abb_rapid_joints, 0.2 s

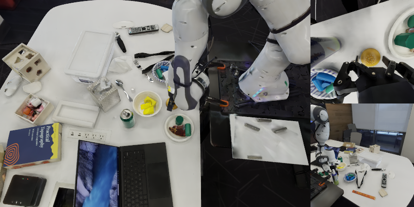R joints -1 51 12 -143 36 196 -14, 363 36 8, 0 1 -100, 26 97 1, 88. Camera 416 544 994, 4 -45 -89, -100 -8 0
MoveAbsJ [-1.3,50.6,12.0,-142.8,35.8,196.0,-14.4], vmax, fine, tool0;
g_MoveTo 87.6;

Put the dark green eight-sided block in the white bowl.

MoveAbsJ [0.0,50.1,11.2,-143.1,36.2,195.6,-14.5], vmax, fine, tool0;
